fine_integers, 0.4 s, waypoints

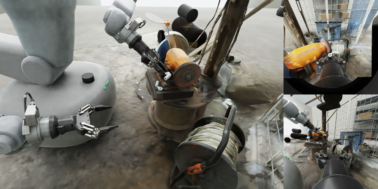R 313 -267 320, 87 47 -14, 47 -88 0, 96. L 487 -43 380, 74 -27 -61, -35 -94 -1, 21. Camera 455 -611 699, -9 78 -62, 99 12 0
31286,-26663,32042,-20908,-5277,-18236,9609,48739,-4279,37952,26532,-4859,12983,2134

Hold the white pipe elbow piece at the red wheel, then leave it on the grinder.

31289,-26655,32050,-20891,-5281,-18234,9660,49108,-4251,37944,26545,-4820,12998,0
